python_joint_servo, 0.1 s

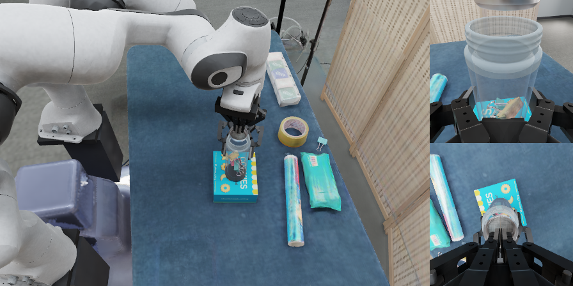R joints 21 8 1 -109 0 116 87, 543 -17 300, 0 0 -100, -95 32 0, 2. L joints -23 32 20 -110 -77 97 97, 545 -12 163, -19 -89 -41, -98 21 0, 65. Camera 454 -563 999, 3 58 -82, 100 -4 0
right.servo_j([0.373, 0.132, 0.024, -1.905, 0.000, 2.032, 1.517])
right.gripper.move(0.002)
left.servo_j([-0.408, 0.566, 0.357, -1.926, -1.344, 1.688, 1.698])
left.gripper.move(0.065)

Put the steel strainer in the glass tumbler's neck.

right.servo_j([0.376, 0.141, 0.025, -1.899, -0.004, 2.042, 1.515])
right.gripper.move(0.000)
left.gripper.move(0.025)
